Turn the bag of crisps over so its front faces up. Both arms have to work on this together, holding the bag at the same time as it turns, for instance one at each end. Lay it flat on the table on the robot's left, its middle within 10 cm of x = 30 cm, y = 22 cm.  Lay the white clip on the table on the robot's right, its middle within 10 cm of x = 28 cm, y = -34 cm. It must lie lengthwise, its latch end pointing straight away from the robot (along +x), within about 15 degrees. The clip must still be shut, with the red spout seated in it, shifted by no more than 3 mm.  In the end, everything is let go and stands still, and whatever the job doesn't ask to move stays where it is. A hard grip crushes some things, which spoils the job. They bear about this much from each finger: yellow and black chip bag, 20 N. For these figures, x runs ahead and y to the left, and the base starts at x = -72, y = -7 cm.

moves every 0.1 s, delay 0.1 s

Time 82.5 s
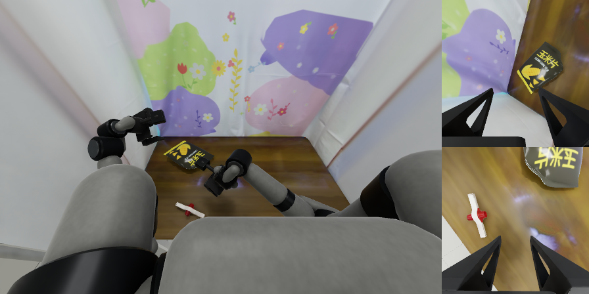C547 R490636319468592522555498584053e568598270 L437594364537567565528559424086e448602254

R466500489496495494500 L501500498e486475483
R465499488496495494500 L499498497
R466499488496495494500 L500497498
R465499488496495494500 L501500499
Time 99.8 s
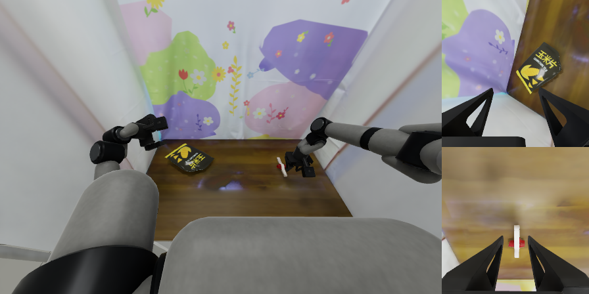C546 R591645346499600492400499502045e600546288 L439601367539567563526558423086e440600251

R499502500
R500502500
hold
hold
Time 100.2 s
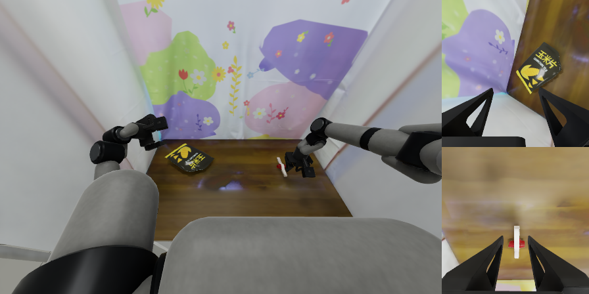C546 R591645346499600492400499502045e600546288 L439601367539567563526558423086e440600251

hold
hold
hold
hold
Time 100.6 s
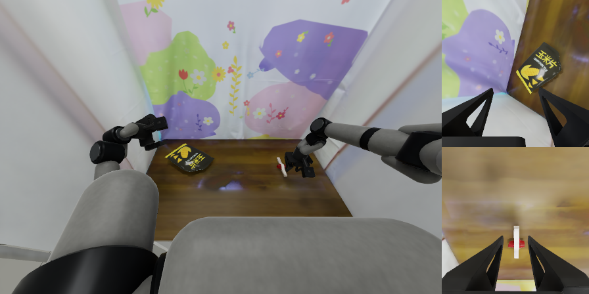C546 R590645346499600492400499502045e600547288 L439601367539567563526558423086e440600251

hold
hold
hold
hold
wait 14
done
